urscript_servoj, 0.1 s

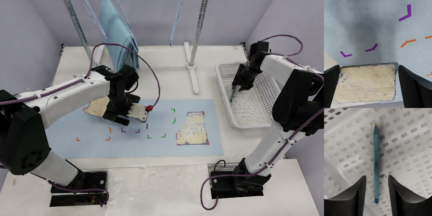R joints -11 117 85 -38 5 13, 425 -394 50, 33 -16 -93, -42 -91 1, 30. L joints -31 99 70 -61 0 77, 273 179 81, 0 0 -100, -95 32 0, 78. Camera -10 7 692, 44 -3 -90, -1 -100 3
servoj([-0.1888, 2.0419, 1.4917, -0.6568, 0.0924, 0.2249]) # right
rq_move(172) # right
servoj([-0.5473, 1.7353, 1.2257, -1.0609, -0.0024, 1.3469]) # left
rq_move(38) # left

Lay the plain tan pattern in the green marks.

rq_move(171) # right
servoj([-0.6579, 1.6984, 1.2054, -1.0708, -0.0198, 1.5037]) # left
rq_move(151) # left
